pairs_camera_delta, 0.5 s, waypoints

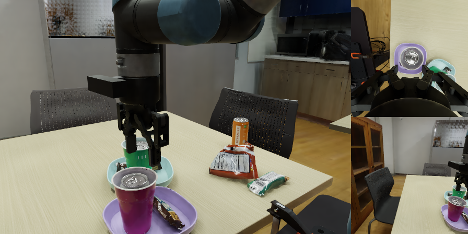R -65 72 517, 0 96 29, -66 -21 72, 72. Camera 389, 0 -96 -28

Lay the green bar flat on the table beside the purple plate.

position x=+205 y=-67 z=+99 rotation rx=+0.1 ry=+0.3 rz=+0.2 grip=+1
